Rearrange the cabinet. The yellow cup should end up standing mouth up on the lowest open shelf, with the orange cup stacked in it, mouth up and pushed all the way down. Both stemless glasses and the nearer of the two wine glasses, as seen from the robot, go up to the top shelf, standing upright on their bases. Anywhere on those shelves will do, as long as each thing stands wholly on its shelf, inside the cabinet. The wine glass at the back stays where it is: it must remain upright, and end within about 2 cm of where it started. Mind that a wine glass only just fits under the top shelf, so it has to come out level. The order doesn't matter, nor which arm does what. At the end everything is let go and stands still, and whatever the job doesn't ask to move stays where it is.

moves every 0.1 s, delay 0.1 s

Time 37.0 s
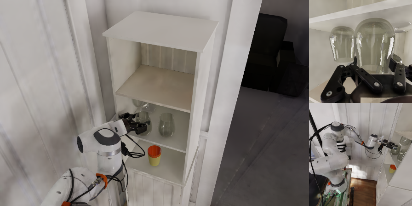C537 R487696471571521568431500572077e449660312

R501495495
R501498497
R502501498
R502502499
R502502500
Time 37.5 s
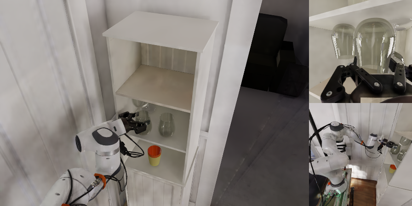C537 R487694470572521567432499573077e449660310

R502501500
hold
hold
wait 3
R495499486
R492498472
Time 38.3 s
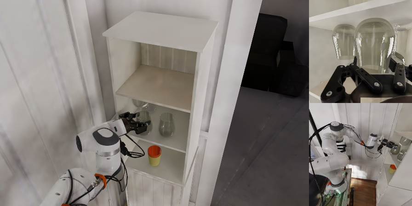C537 R487694469572521566432500573077e449660310

R492498472
R489497464
R488496460
R489495460
R489483454
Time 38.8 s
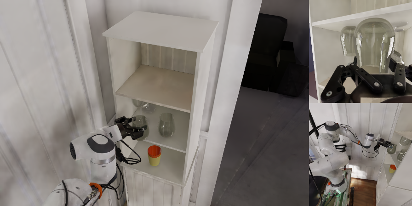C537 R483693459571521567431499572077e451659299

R491472450
R498454457
R504443466
R511435479
R516432489
